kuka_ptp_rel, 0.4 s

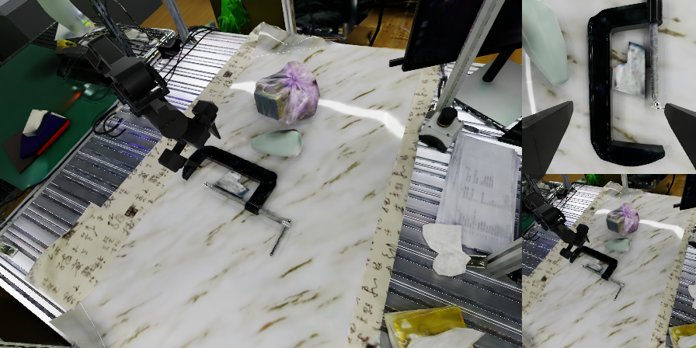R joints 174 131 130 -77 -15 -12, -489 8 137, -23 -24 -94, -15 97 -21, 86. Camera -968 161 686, 48 -28 -83, -71 -68 -18

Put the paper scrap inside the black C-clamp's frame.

PTP_REL {A1 0.00, A2 0.63, A3 2.07, A4 -1.43, A5 0.00, A6 0.02}
GRIP(85.6)
